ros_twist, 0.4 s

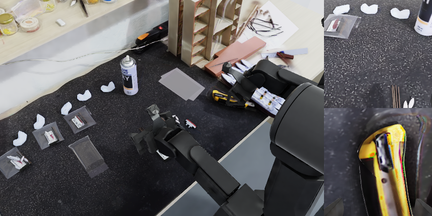R 352 -121 44, 41 12 -90, 26 -96 -1, 64. L 438 223 95, 92 -1 -40, -1 -100 0, 99. Camera -66 626 920, 48 -45 -75, -69 -72 0

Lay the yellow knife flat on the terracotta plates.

right_twist: {linear: {x: 0.012, y: 0.005, z: -0.033}, angular: {x: 0.00, y: 0.00, z: 0.01}}
right_gripper: {position: 0.065}
left_twist: {linear: {x: 0.000, y: 0.000, z: 0.000}, angular: {x: 0.00, y: 0.00, z: 0.00}}
left_gripper: {position: 0.099}
